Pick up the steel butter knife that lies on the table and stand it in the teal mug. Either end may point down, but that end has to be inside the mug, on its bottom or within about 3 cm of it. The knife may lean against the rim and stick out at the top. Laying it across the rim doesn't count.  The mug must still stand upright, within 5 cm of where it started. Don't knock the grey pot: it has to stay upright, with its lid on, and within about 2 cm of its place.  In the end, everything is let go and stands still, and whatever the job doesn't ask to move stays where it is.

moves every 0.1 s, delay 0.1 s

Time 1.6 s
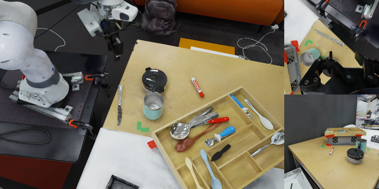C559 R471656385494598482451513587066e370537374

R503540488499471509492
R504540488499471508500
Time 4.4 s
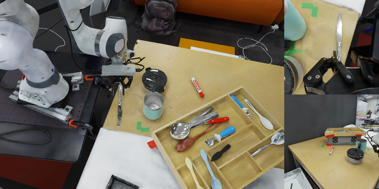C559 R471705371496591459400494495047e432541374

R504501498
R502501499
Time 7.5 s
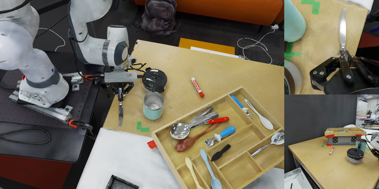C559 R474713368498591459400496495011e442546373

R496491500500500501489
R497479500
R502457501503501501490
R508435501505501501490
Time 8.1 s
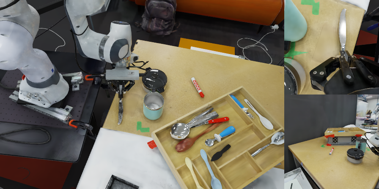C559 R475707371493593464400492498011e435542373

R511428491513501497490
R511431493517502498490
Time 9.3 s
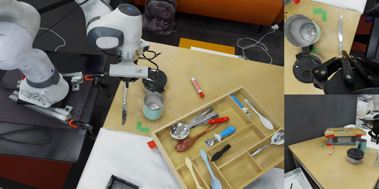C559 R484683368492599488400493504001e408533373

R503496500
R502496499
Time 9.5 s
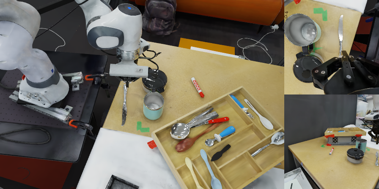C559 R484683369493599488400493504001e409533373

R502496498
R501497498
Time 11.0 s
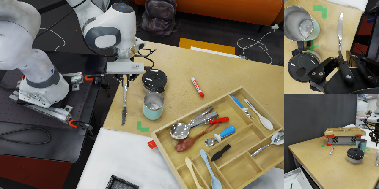C559 R480688373497598483400497500024e410533374

R495538513502499499517
R499535509502500499509
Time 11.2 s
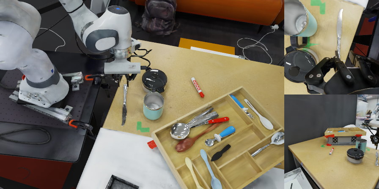C559 R478693375499598481400498498045e415535373

R500533508
R503528506
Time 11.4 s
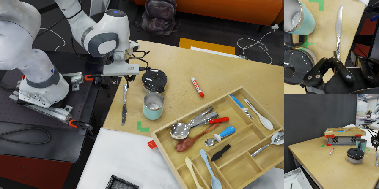C559 R477697376500598481400499497045e420536372

R505524505
R506521505
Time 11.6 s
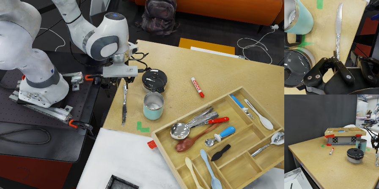C559 R476699376499598481400499497045e423537372

R506520505
R506519505
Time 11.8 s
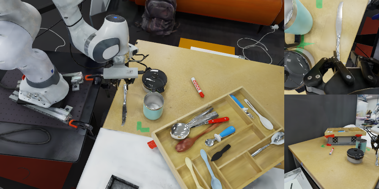C559 R476701376499598482400499498045e425538371

R505519505
R505519505
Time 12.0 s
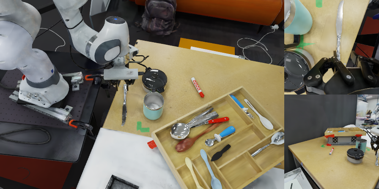C559 R477702376500598482400499498045e428539371

R504516505
R504513505
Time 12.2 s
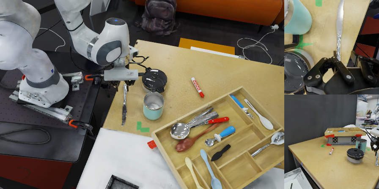C559 R477704376499598482400499498045e429539371

R504511505
R505509504
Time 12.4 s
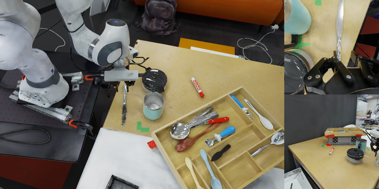C559 R477705376499598482400499498045e431540371

R504508504
R504508504
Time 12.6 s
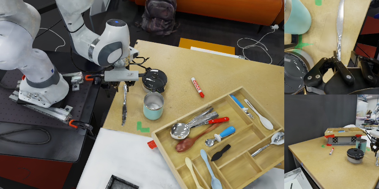C559 R477705376499598482400499498045e431540371

R503507504
R502506503
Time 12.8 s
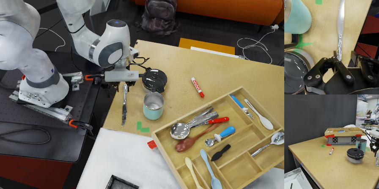C559 R477705376499599483400499498045e432541371

R501504501
hold
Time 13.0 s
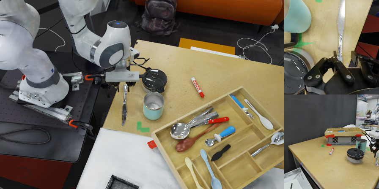C559 R478707377499599483400499498045e434541371

hold
R500498500
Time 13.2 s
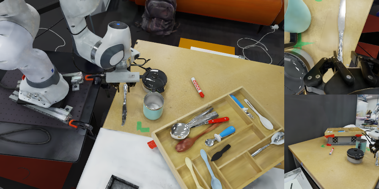C559 R478707377499599484400499498045e435542371

R500498500
R500498500
R500498500
R500498500
R500498500
R500498500
R500498500
R501503500499499499500
R502508500
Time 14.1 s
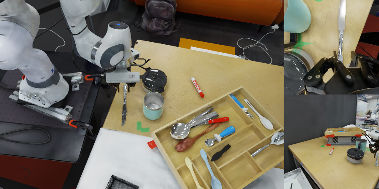C559 R478707377499599483400499498045e435542371

R502511499499500498500
R502514499
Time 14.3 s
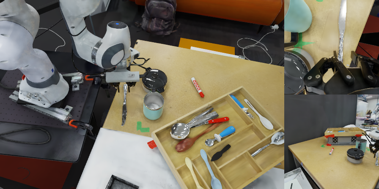C559 R478707377501598482400501497045e435542371

R502516499
R502518500
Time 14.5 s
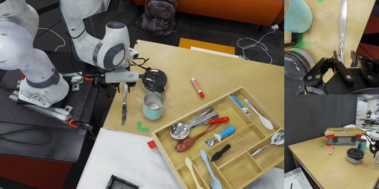C559 R478708377502598482400502498045e436543372

R502517500
R502516500
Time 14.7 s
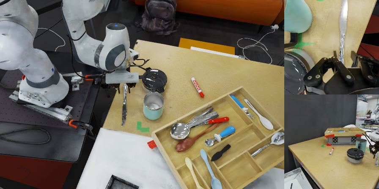C559 R478710377502598482400502498045e438544372

R502515499
R501512499
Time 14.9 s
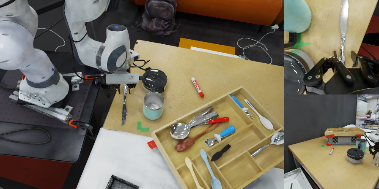C559 R479711377502598482400502498045e440545372

R501510499
R500508500
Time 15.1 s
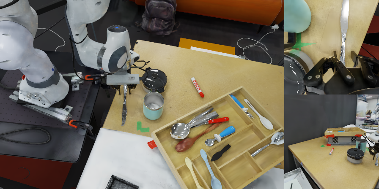C559 R479712377502598482400501498045e441545372

R500507500
R500506500
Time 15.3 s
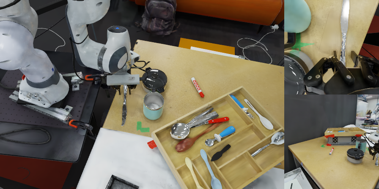C559 R479712377502598482400501498045e441546373

R500506499
R500506499
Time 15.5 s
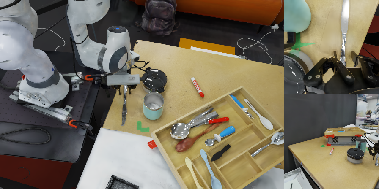C559 R479712377502598482400501498045e441546373

R500505500
R500503500
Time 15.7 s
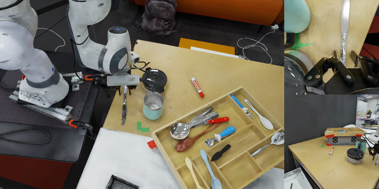C559 R479713376501598482400501498045e442547373

hold
hold
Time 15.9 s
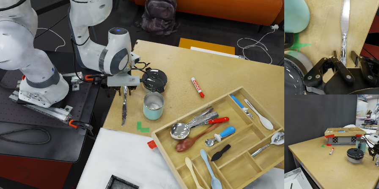C559 R479714377501598483400500498045e443547373

hold
hold
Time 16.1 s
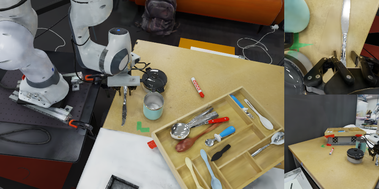C559 R479714377501598483400500498045e443547373

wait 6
R500499500499500500460
R500499500499500500460
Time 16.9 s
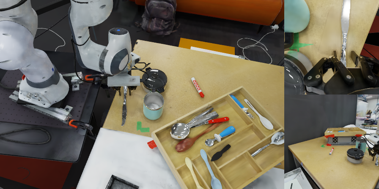C559 R479714377501598483400500498044e443547373

R500500500499500500460
R498498499499500500467e497498500
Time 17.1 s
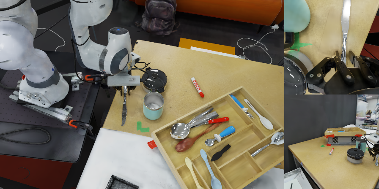C559 R479714377501598483400501498024e443547373

R500500500500500500476
R500500500500500500485
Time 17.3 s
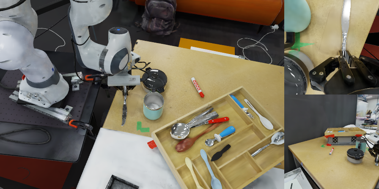C559 R479714377501598483400501498015e443547373

R500500500500500500486
R500500500500500500486
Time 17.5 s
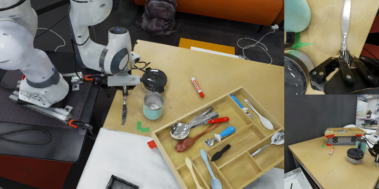C559 R479714377501598483400501498014e443547373

R501489500
R501479499
R505459498502502501490
R505442494503504501490
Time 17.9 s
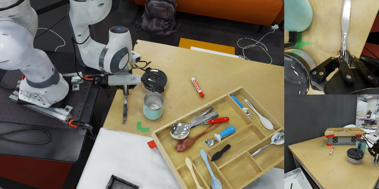C559 R481712378502599484400501499014e441546372

R506430490508508501490
R506424486512511501490e404463510
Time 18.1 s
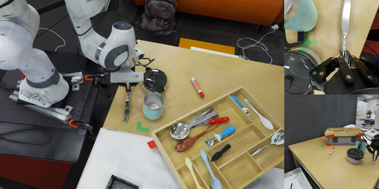C559 R484706379501599487400501502014e435542371

R505428485515514500490e409471513
R507431487519517499490e417478512
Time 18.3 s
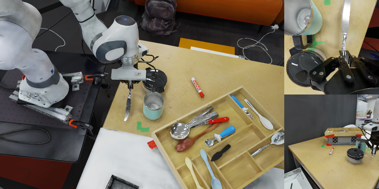C559 R488695376500600492400501510014e423537372

R511433491522518497490e426484509
R515434493524519496490e435488505
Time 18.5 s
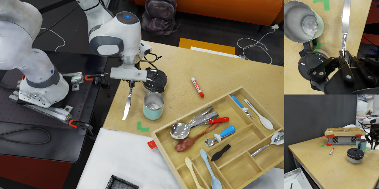C559 R489689375500600498401501517014e417535373

R519438495523518494490
R522443495522516493490
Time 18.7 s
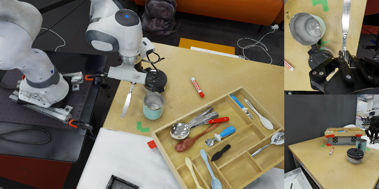C559 R493678373505599511405501531014e406533373

R524450497521516493490
R526454498521515493490
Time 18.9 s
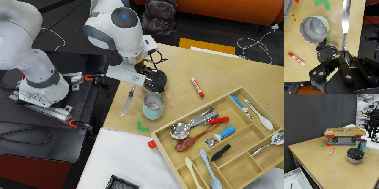C559 R496672371509598518408502538014e402532373

R529457498520515492490
R531458498520515490490
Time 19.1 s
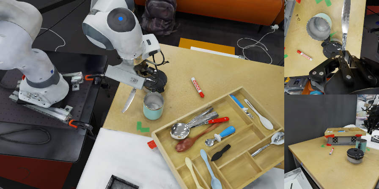C559 R500665370515596525412501547014e398532372

R532461498519516489490
R532462498519516488490
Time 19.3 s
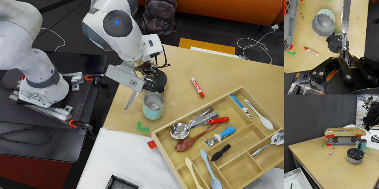C559 R505660369522592532417501555014e397532372

R532465499518515487490
R533466500518515486490
